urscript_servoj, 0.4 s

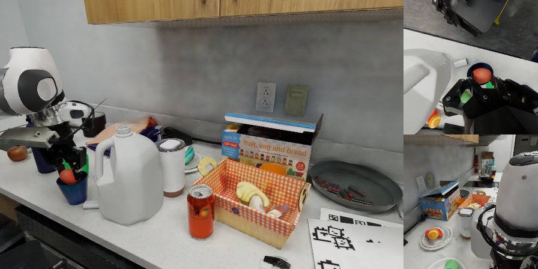R joints 35 4 12 -148 -5 156 22, 313 338 88, 6 4 -100, -53 85 0, 48. Camera 178 -348 448, 64 67 -38, 72 -70 -1
servoj([0.6061, 0.0666, 0.2155, -2.5875, -0.0886, 2.7235, 0.3771])
rq_move(117)

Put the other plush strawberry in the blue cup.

servoj([0.6055, 0.0689, 0.2123, -2.5809, -0.0886, 2.7189, 0.3764])
rq_move(217)
